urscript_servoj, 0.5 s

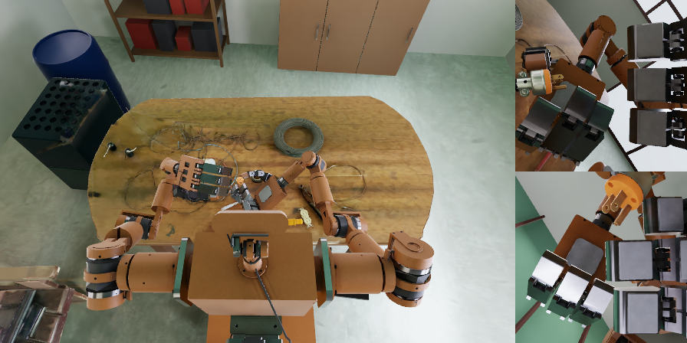R joints 145 -105 -80 -33 35 109 96, 440 78 194, 26 63 73, 94 -33 -4, 15, tips -139 -54 128, -139 -96 116, -88 -100 114, -68 -126 102. L joints -122 -81 -79 56 -141 -121 -69, 355 146 258, 15 -62 -77, 25 -73 64, 35, tips -136 64 124, -132 104 123, -108 130 122, -81 153 114. Camera -196 -31 1283, 53 3 -85, 1 -100 -3
servoj([2.5293, -1.8314, -1.3887, -0.5756, 0.6138, 1.9075, 1.6783]) # right
rq_move(221) # right
set_thumb([-0.139, -0.054, 0.128]) # right
set_index([-0.139, -0.096, 0.116]) # right
set_middle([-0.088, -0.100, 0.114]) # right
set_ring([-0.068, -0.126, 0.102]) # right
servoj([-2.1256, -1.4094, -1.3739, 0.9777, -2.4552, -2.1167, -1.1962]) # left
rq_move(181) # left
set_thumb([-0.136, 0.064, 0.124]) # left
set_index([-0.132, 0.104, 0.123]) # left
set_middle([-0.108, 0.130, 0.122]) # left
set_ring([-0.081, 0.153, 0.114]) # left

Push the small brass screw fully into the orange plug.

servoj([2.4978, -1.8302, -1.3962, -0.5929, 0.6373, 1.8681, 1.5709]) # right
rq_move(225) # right
set_index([-0.139, -0.096, 0.117]) # right
servoj([-2.1393, -1.4357, -1.3501, 0.8915, -2.4038, -2.1358, -1.1166]) # left
rq_move(184) # left
set_thumb([-0.135, 0.064, 0.124]) # left
set_index([-0.132, 0.104, 0.124]) # left
set_ring([-0.081, 0.152, 0.113]) # left
